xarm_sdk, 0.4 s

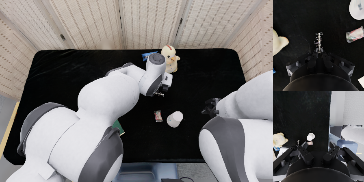R 331 -251 311, 0 0 -100, -100 -1 0, 85. L 581 -85 25, -1 -4 -100, -98 21 0, 10. Camera 225 -7 843, 40 2 -92, 3 -100 -1
right.set_servo_cartesian([330.9, -250.8, 310.6, 179.8, 0.1, -89.2])
right.set_gripper_position(849)
left.set_servo_cartesian([581.4, -84.5, 25.3, 179.9, -2.1, -102.4])
left.set_gripper_position(103)

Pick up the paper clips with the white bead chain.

right.set_gripper_position(850)
left.set_servo_cartesian([585.7, -86.1, 22.3, 180.0, -1.8, -102.3])
left.set_gripper_position(2)
